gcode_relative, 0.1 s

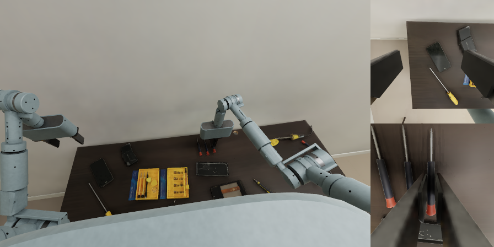R 508 -229 31, 1 1 -100, 0 -100 -1, 10. L 469 403 258, 21 -1 -98, 0 -100 1, 88. Base. Head -9 52. Camera 25 -11 863, 61 -8 -79, -14 -99 0

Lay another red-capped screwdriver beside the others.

T1 G91 G1 X0.5 Y-1.7 Z-5.1 A-0.1 B0.0 C-0.2 S0.0
T2 G91 G1 X0.0 Y0.0 Z0.0 A0.0 B0.0 C0.0 S86.9
